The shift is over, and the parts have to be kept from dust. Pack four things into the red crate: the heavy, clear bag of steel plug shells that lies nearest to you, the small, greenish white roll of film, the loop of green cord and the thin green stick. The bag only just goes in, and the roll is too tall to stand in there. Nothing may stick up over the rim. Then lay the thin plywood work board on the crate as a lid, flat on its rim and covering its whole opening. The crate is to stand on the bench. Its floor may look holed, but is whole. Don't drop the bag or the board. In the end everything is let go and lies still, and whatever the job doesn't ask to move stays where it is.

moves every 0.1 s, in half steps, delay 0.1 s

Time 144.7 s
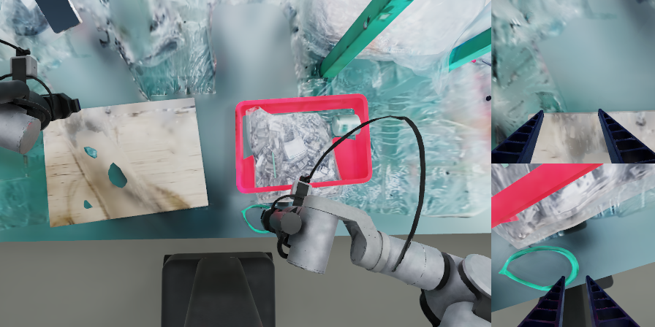C582 R543705225500600500594500466027e602620205 L406704301495591540599500512069e402606218

R501526498 L496528502
R501514498 L496512499
R501506498 L500504500
R500502500500500500473
R500502500500500500473
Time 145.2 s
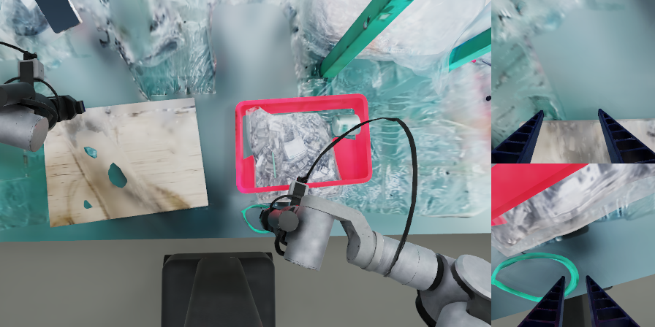C582 R543709224500600500594500467020e601621204 L405709301494591540599501512069e406610219

R500502500500500500486
R502502501500500500491
R500500500500500500491
R500500500500500500491
R500476500
R500458500
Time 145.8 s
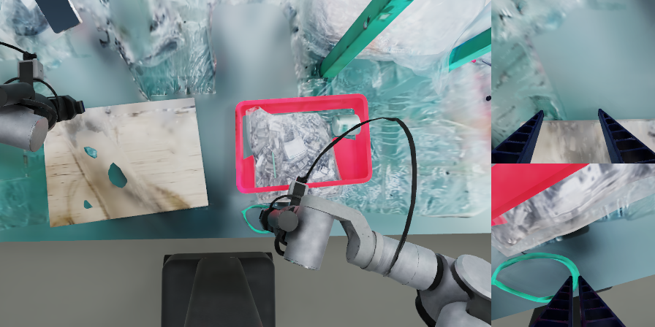C582 R543708224500600499594500467009e601621204 L405709301494591540599500513069e406610219

R499452504
R499472504
R501476503
R500474500
R498474503
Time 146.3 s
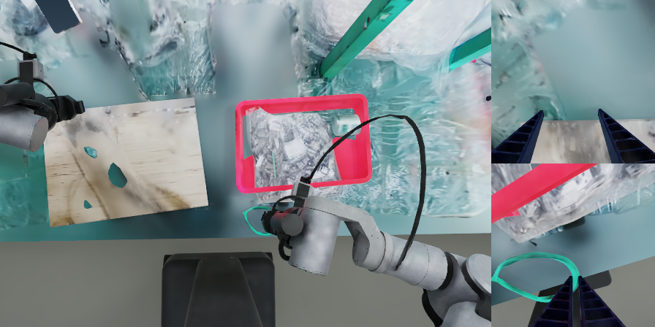C582 R543701224500600499594500467009e603619206 L405709301494591540599500513069e406610219

R499478502
R501482503
R501484503
R502484501
R500484500
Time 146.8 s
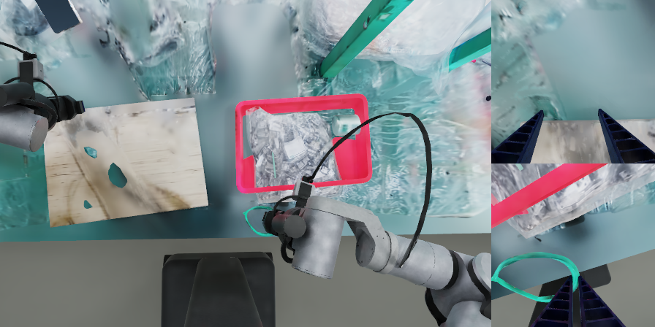C582 R543696224500600499594500467009e603617207 L405709301494591540599500513069e406610219

R499486502
R499490502
R502494501
R502496501e504488508
R502496501e503490507
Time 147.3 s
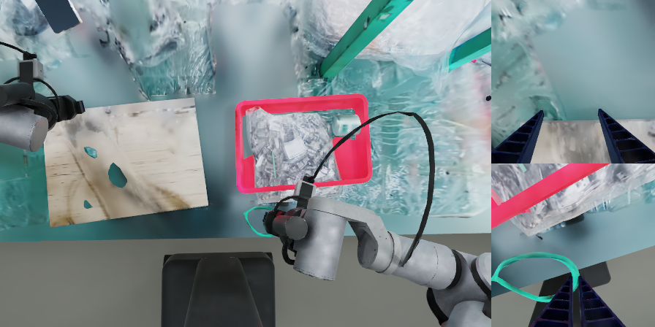C582 R543694224500600500594500467009e604616207 L405709301494591540599500513069e406610219

hold
hold
hold
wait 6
R499470502 L500502493
R501440503 L500502486
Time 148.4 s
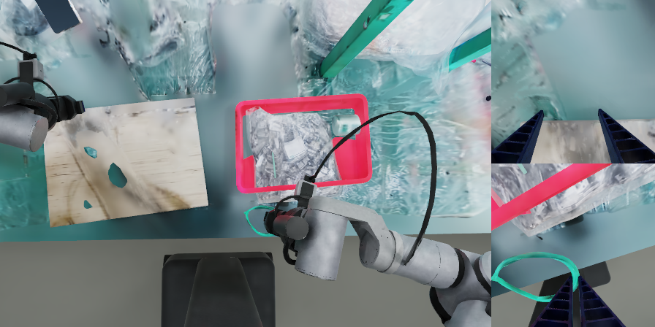C582 R543693224500600499594500467009e604615208 L406709301495591540599500513069e406610219

R499454509 L499502487
R506476531507490500491 L498502482500498500500
R515482549508482498491 L498502474500494500500
R519488568511480498491e507462522 L496504466499494502500
R518498573512478501491e506468516 L499504466497494501500
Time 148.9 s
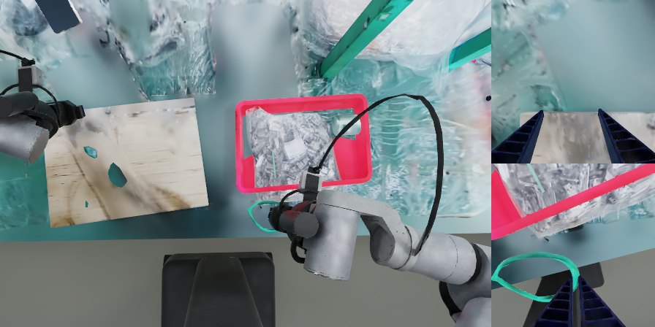C582 R545684231500600503597501476009e605609211 L405709298494591541599500516069e402609216

R519502554508482498491 L499506470
R517504553508484498491 L497504472497494501500
R517504567512478501491 L496504466499490502500
R519504557510484500491 L497506469499494502500
R519502554508484498491 L500506468497496501500
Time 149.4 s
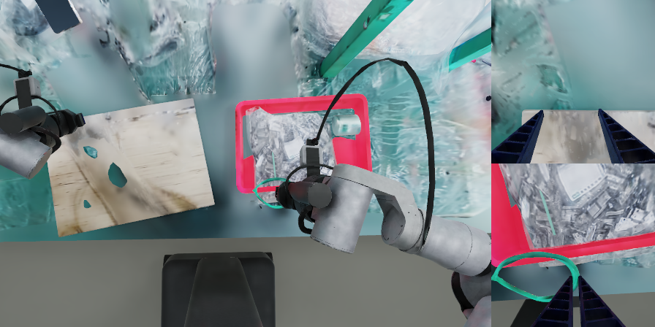C582 R549685246499599512600502495009e606604214 L405709292491591540598500522069e398608212

R518502566511478498491 L500506464497492501500
R518502556508484498491 L500506468497494501500
R516514547508486498491 L499506466498494499500
R516524545508486498491 L500506461498490499500
R513518528506492499491 L500506468497494501500
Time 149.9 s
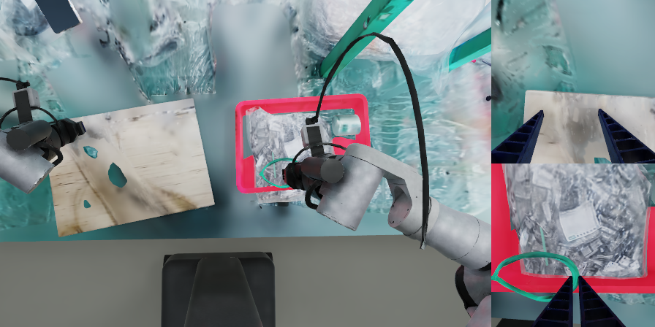C582 R553686260497598520599501512009e606603215 L405708286489591540596500528069e395607209

R503524509 L501506474497496501500
R500532500 L501506474497494501500
R499534497 L501506474497494501500
R501526498 L500506476
R500518500 L499506480497496501500
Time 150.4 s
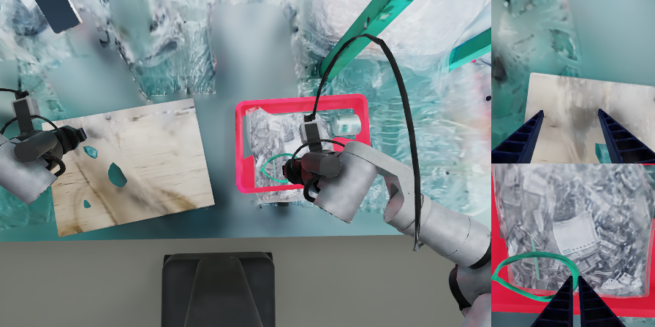C582 R554693262497598521599500514009e605605215 L406708281487591539595500532069e393606206

R500516500e495516494 L499506480e497510486
R500514500 L500506478497496501500e496510485
R501512498 L500506478
R500512500 L500506478498496499500
R497514501 L500506478
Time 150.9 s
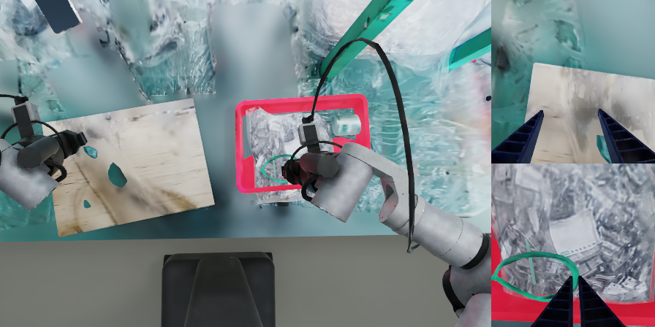C582 R554696262497598521599500514009e605608214 L406708279486591539594500535069e392607204

R500514500 L500506478497496501500
R500508500 L500506483
R500504500 L499506487
L498506489
L498506489
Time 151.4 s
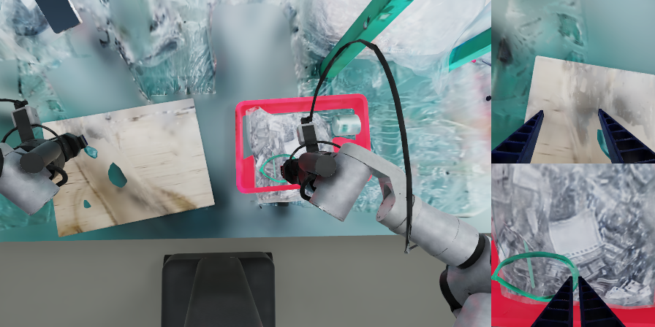C582 R554697262497598521599500514009e604608214 L406708277485591538593500537069e392607203

L498506492
L498506492
L498506492
L500506493
L500506493
L498506492
L498506492
L500506493
L500506493
L498506492
R500500500500500500517 L500492500
R500500500500500500517 L500478510
R500500500500500500513 L498480542494510498500
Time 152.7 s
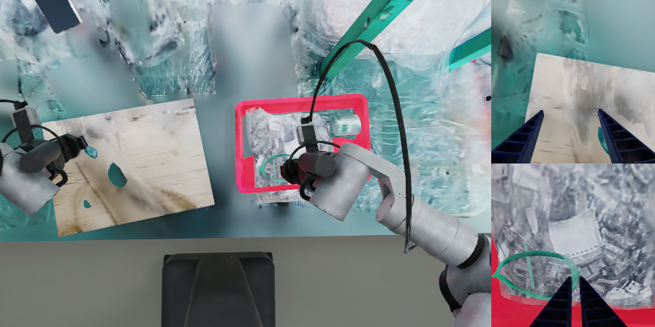C582 R554698263497598521599500514017e604609214 L406708276485592537593500538069e392607204

L497486573491520496500
L491490556496510499500
R500472500 L490492554496508499500
R500444500 L495498564488518497500
R499452504 L492492558494510498500
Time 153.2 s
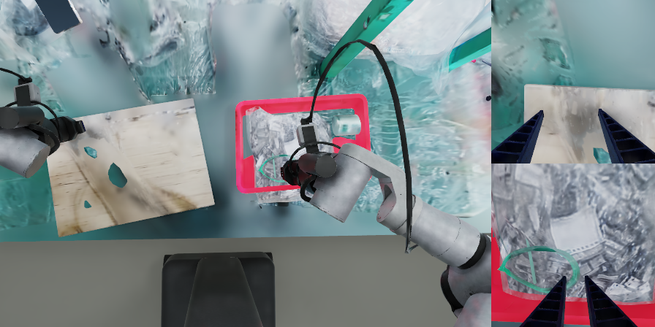C582 R554695262497598520599500515024e605607214 L407707287492595529597501524069e398607212

R504452505 L487500540500502500500
R511442502 L493514529498506499500
R524434514506498502500 L497512522
R533440512512494503500 L496508509
R544446510515494503500 L498504496
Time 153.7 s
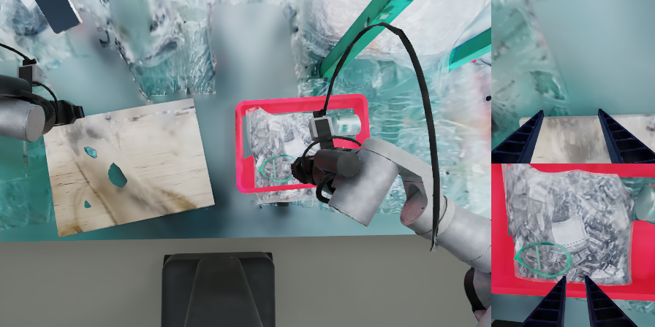C582 R557681263496597523599500516024e610599212 L405709294495596527598500519069e408610220

R547450510515494503500 L502504487
R551452510515494503500 L503504471499496502500
R553452512515494503500e537452445 L502504458497490501500
R553452512515494503500e533450445 L502504451497490501500
R548454511515496503500 L501504452499490502500
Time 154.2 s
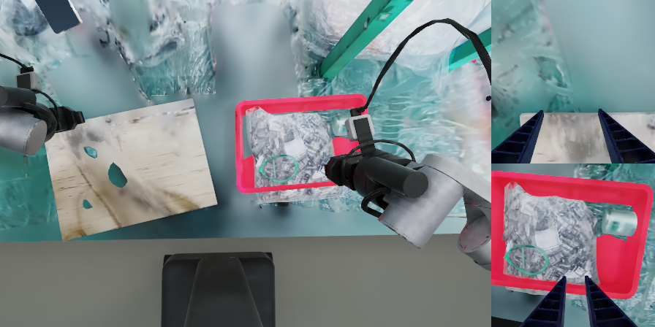C582 R570669266491593536597500522024e620586201 L406709289493596527597500525069e403609216

R530470506509498501500 L503504468
R524476504506498502500 L504504473498496499500e487506479
R524474504508496503500 L502504472498494499500e487506479
R530474506509498501500 L502504472497494501500
R519480503 L501504477497496501500
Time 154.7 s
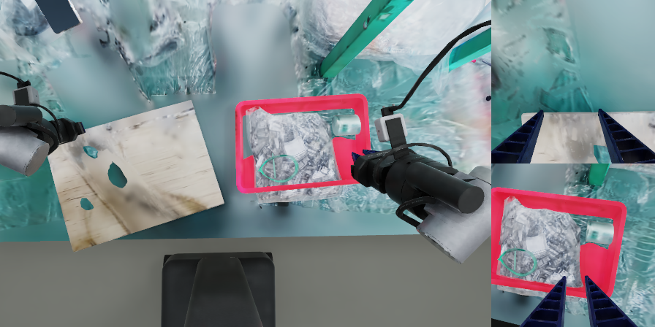C582 R578661268488589544597500525024e624576192 L406709283491596527595500531069e398609211

R513488502502498501500 L501504484
R507492504 L500504483500496500500
R504496501 L500504478
L502504479499496502500
L502504482
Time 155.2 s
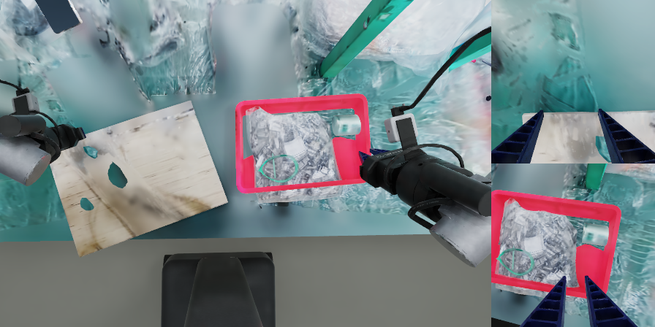C582 R581659269487589545596500527024e624572190 L406709279490596527594500534069e396608209

L502504482497498501500
L500504483498496499500
L500504483
L499504487
L500504493
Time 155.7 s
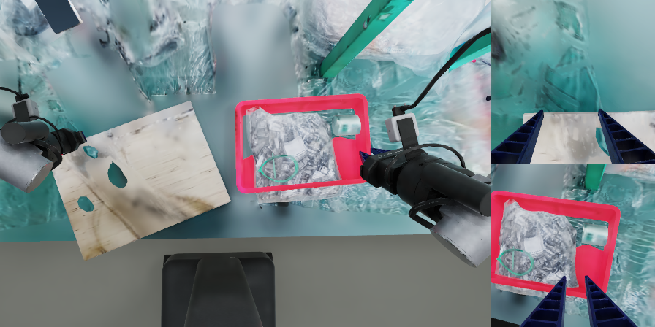C582 R581659269487588545596500526024e624571190 L407709276490596526593500537069e394608207

L499504494
L499504494
L499504494
L499504494
L499504494
L499504494
L500504493
L500504493
L499504494
L499504494
L499504494
L498498499
L496492502
L496486507
L494482513
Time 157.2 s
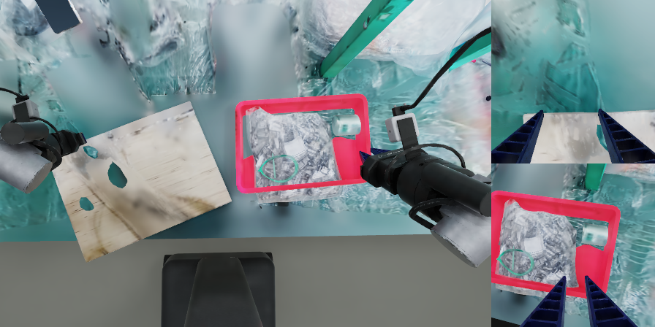C582 R581659269487588545596500526024e624571190 L407709275490596525593500537069e394606207

L498444499
L502408482
L515424464508498491500
L523460448513496485500
L515482452509496487500
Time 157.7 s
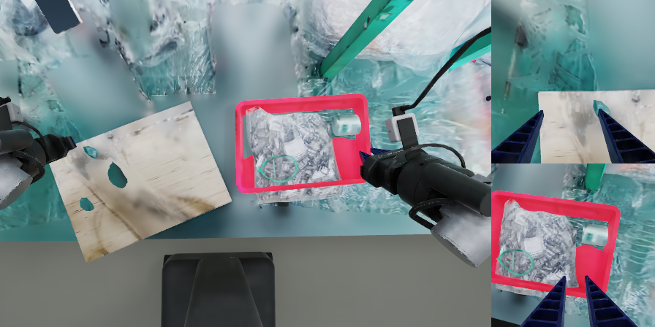C582 R581659269487588545596500526024e624571190 L408696269493596527592496540069e387597201

L516486455513496485496
L519488447518492481500
L518494442511494483500
L521492444512496482500
L519488443516494480500e487464441
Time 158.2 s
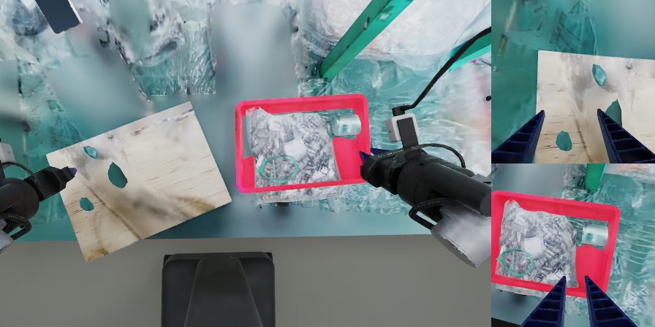C582 R581659269487588545596500526024e624571190 L412694255505593537587477544066e380587186

L517494439512494482500e489472444
L519494443512492482494
L520490441515492481494
L519494440511494483500
L517494439512494482500
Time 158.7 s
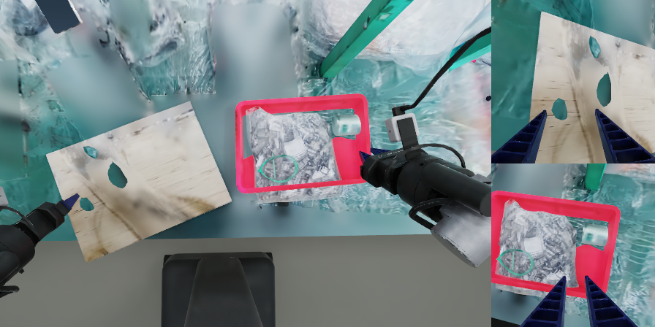C582 R581659269487588545596500526024e624571190 L417693239517585549578457547061e378582171

L519492440516492480500
L512494443512492482500
L512494443511492483494
L514492444516492484494
L511496445514490483500
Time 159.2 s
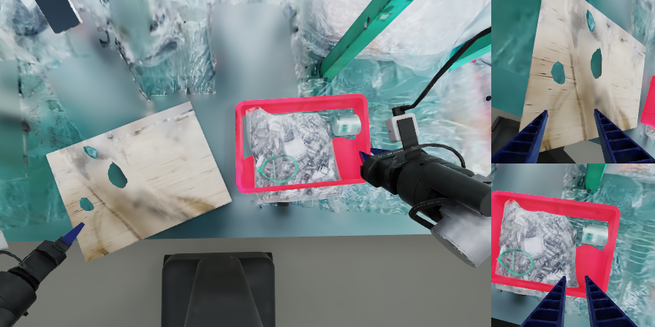C582 R581659269487588545596500526024e624571190 L422692223528575560565439545057e383585146

L508494445514492483500
L509494444514492483500
L507498447510492485500
L503498471507496493500
L504498476506498495494
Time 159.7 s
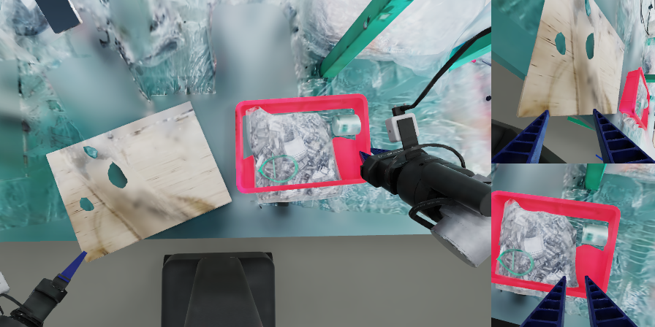C582 R581659269487588545596500526024e624571190 L426691209534563570551425543056e395589127

L507496476507498493494
L504500473507496493500
L502500479506498495500
L502500482503498495500
L503498488505500496500
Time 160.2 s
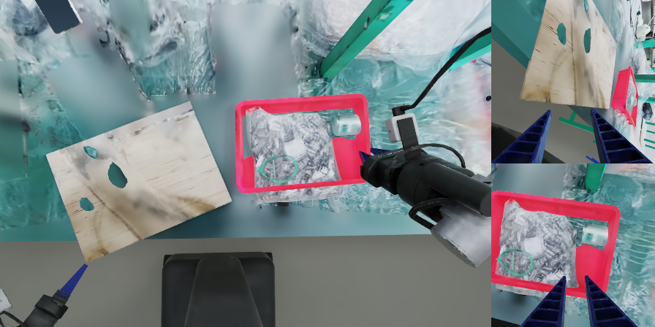C582 R581659269487588545596500526024e624571190 L427690202536557574545420540051e400590122

L502498489
L501500491504500498500
L504498491502498497500
L502500489502498497500
L501498496
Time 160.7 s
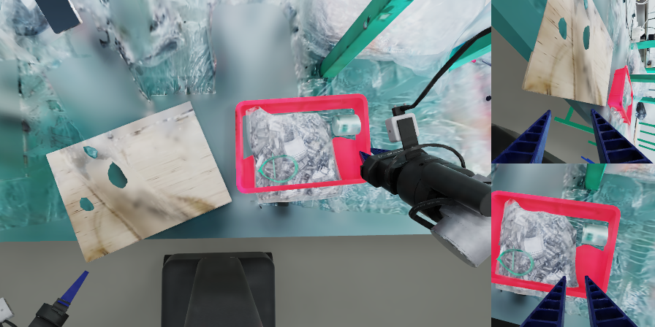C582 R581659269487588545596500526024e624571190 L428690199536554576541418539051e402591120

hold
L499498504
L499498504
L499498504
L499498504
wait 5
L502530501508502488500
L506558502513502477500
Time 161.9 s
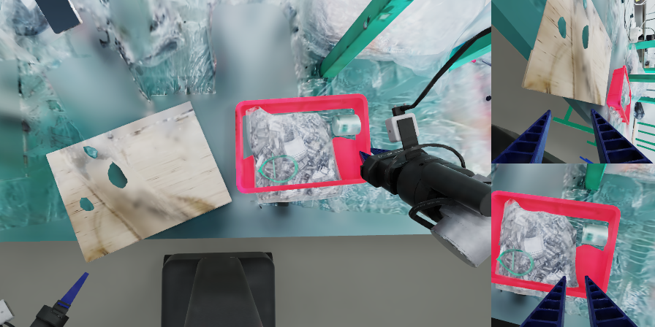C582 R581659269487588545596500526024e624571190 L428690199538552577539416537051e403593121

L501552498507500483500
L501552498507500483500
L506564499511500476500
L504552498507500483500
L497542505503500488500
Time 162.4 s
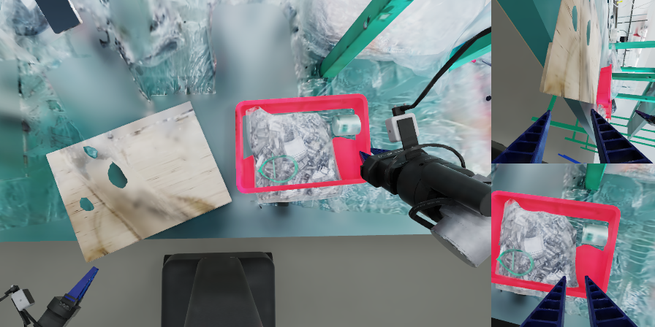C582 R581659269487588545596500526024e624571190 L430703200546535581523407527051e406615130

L495542514507500486500
L491534530504500491500
L483520539
L484506535
L488504525
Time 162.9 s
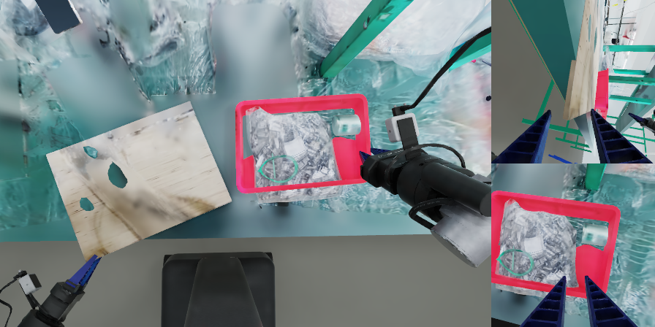C582 R581659269487588545596500526024e624571190 L427710206549529582516404524051e408628141

L494504513
L498502503
L499502497500500500460
L499502497500500500460
L501502498498500499463
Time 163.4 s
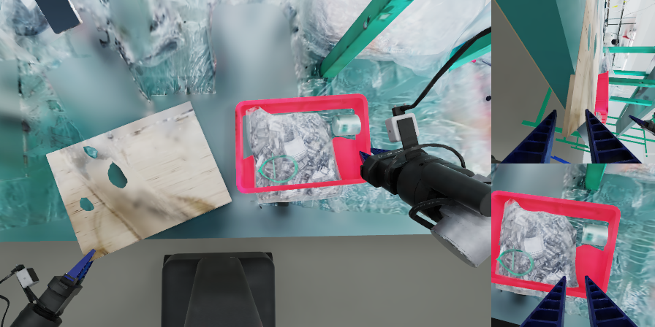C582 R581659269487588545596500526024e624571190 L426710209549529582516404524027e407628144

L501500498498500499482
L499502497498500499487
L498502496500500500487
L499502497499500502487
L500488500503500499490
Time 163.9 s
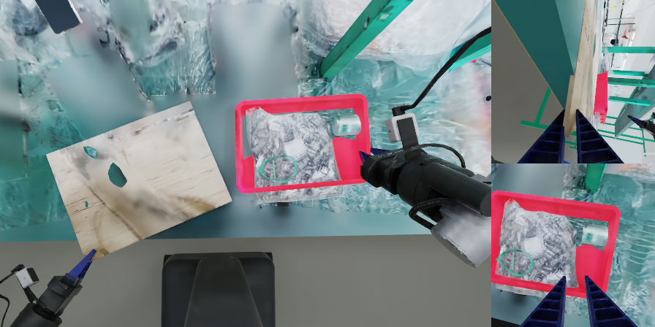C582 R581659269487588545596500526024e624571190 L426710209549528582515404524014e407628143

L500472500508500496490
L498452499512500493490
L497442501512500493488
L497434501512502493490
L500430500513502492492
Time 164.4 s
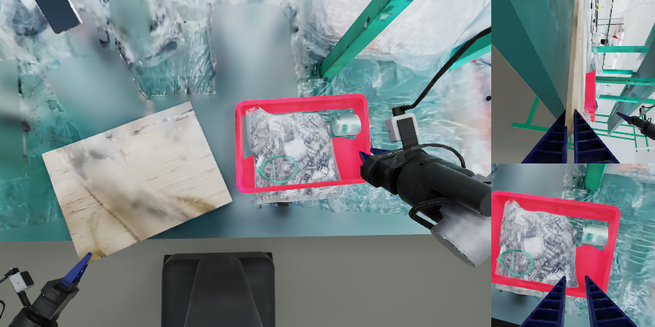C582 R581659269487588545596500526024e624571190 L426701209550520584511402517008e406625140

L500430500513500492494
L500432500513500492500
L500428500514502493500
L501420506518502491500
L501450506512500493500
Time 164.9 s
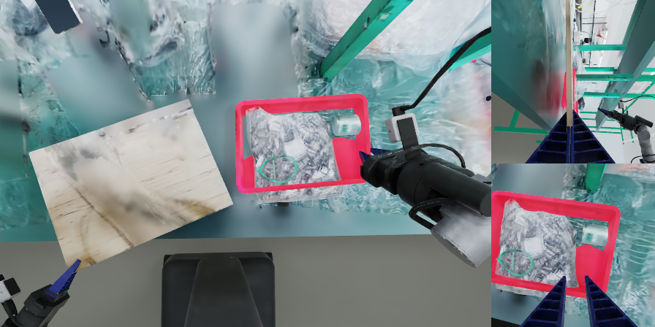C582 R581659269487588545596501526024e624571190 L426685208552509585505400507003e402617135

L502478504
L501490503
L499490504
L499490504
L499490504
L499492504
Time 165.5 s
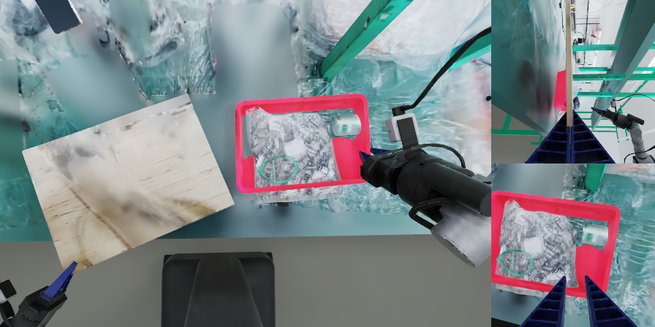C582 R581659269487588545596501526024e624571190 L426681208552506585504400505003e402615134

L501494503
L501496503
hold
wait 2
L529500510500504500497
L557502519500506500497
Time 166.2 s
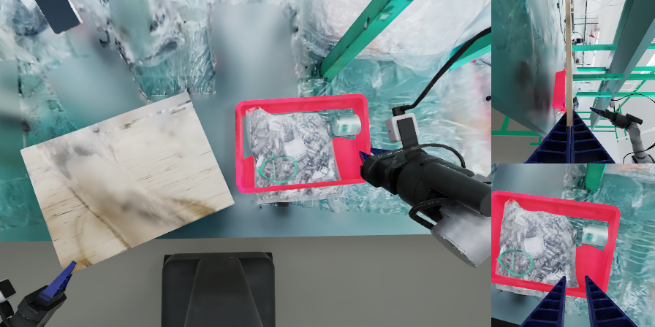C582 R581659269487588545596501526024e624571190 L427680209552505585504400504003e402616134

L573502521501508498497
L547502510
L547502513499504497497
L560506519498504499497
L576502523501506498497
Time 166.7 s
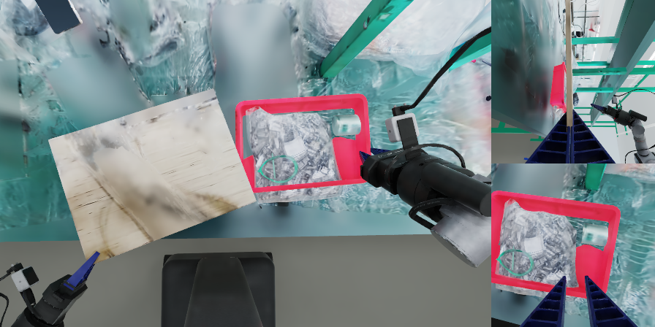C582 R581659269487588545596501526024e624571190 L440681214556505583503400503003e403617134

L547500513
L547500513501504498497
L560504519500506500497
L575502522501508498497
L547500513
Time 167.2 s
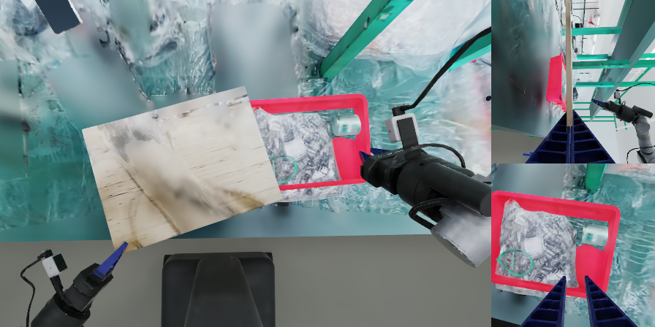C582 R581659269487588545596501526024e624571190 L455681219560504580503400502003e405620135

L547500513499504497497
L561504520498506499497
L576502523501508498497
L547500513
L547500513501504498497
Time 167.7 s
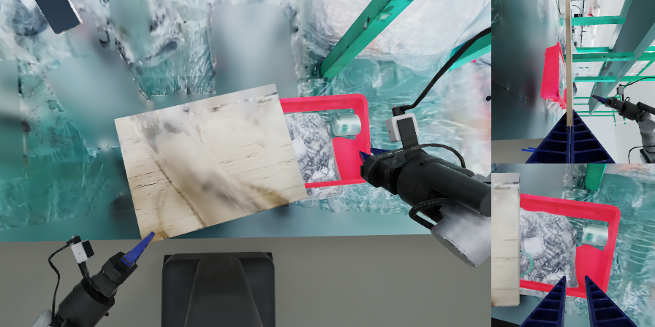C582 R581659269487588545596501526024e624571190 L468682223563503577502400502003e408625138

L561504517500506500497
L576500523501508498497
L547500513
L547500513501504498497
L563504518500506500497
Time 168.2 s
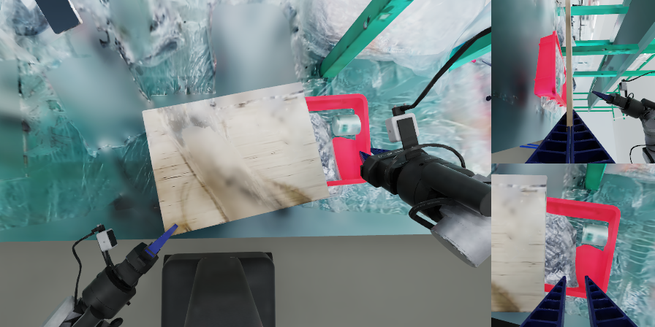C582 R581659269487588545596501526024e624571190 L481682228566502575502400501003e411630141

L576500523501508498497
L547498513
L547500513
L561506517500504500497
L576502520501508498497
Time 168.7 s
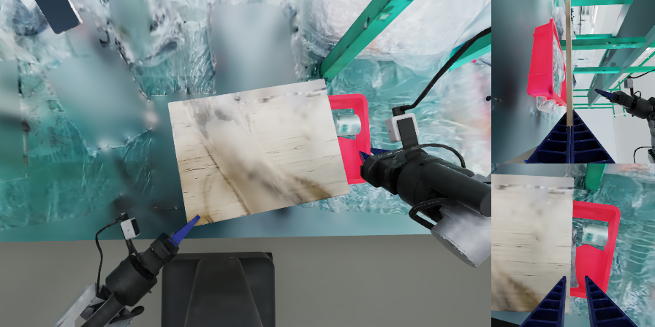C582 R581659269487588545596501526024e624571190 L494683233569501573501400501003e416635146

L545504511
L548504511500506500497
L562506516500506500497
L576500520501508498497
L547502513
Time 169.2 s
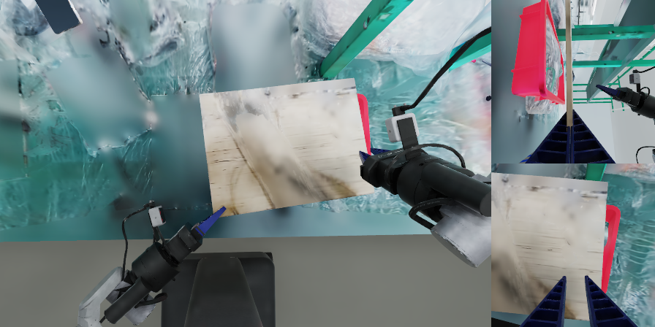C582 R581659269487588545596501526024e624571190 L509683238572500569500400500003e422641152

L538510509
L540518508499504502497
L542516509
L524522504
L511526498
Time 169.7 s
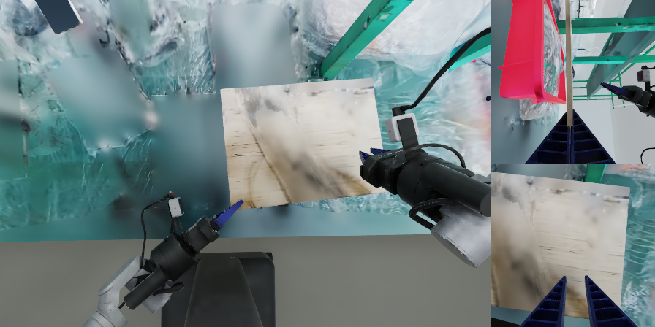C582 R581659269487588545596501526024e624571190 L518686241574500567501400500003e428644158

L505524496
L504518498
L504512498
L504510498
L504510498
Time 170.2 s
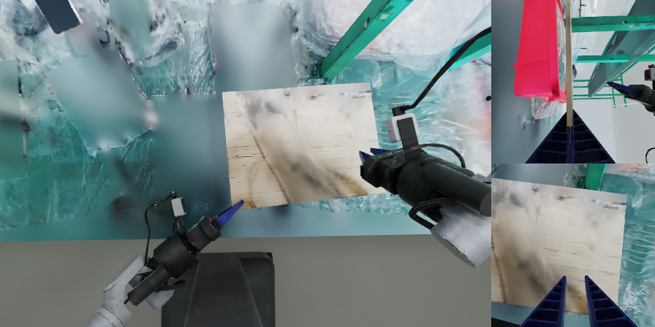C582 R581659269487588545596501526024e624571190 L519691240574501567501400500003e431645160

L503512499
L504514501
L503510499
L503506499
L501504498
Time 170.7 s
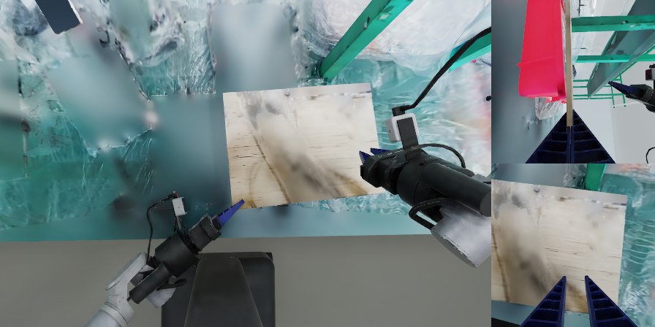C582 R581659269487588545596501526024e624571190 L519693241574500567500400500003e432646161

L501504498
L501504498
L501504498
L501504498
L501504498
L501504498
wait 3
L500502500500500500523
L500502500500500500523
L500500500500500500517
hold
hold
